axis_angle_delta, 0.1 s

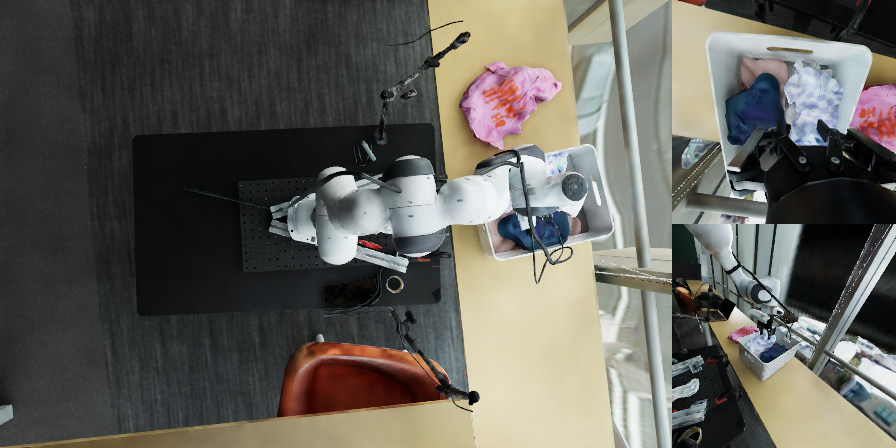R 580 65 198, 1 0 -100, -31 95 0, 65. Camera -11 -52 2008, 1 2 -100, 100 1 1

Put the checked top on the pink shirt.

position: 2.2 2.2 -2.0; rotation: 0.01 0.01 -1.00 3.1; gripper: 6.6
